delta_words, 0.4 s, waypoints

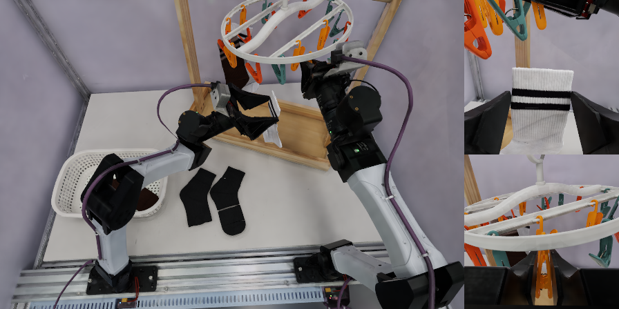R 166 432 511, -24 -26 94, 97 1 25, 14. L 83 549 475, 89 -42 19, 19 -4 -98, 72. Camera 888, -2 85 52, 100 2 0

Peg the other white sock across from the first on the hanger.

R tipaway 0 close 14 L right 34 up 21 away 12 ccw 3 tipright 5 close 5
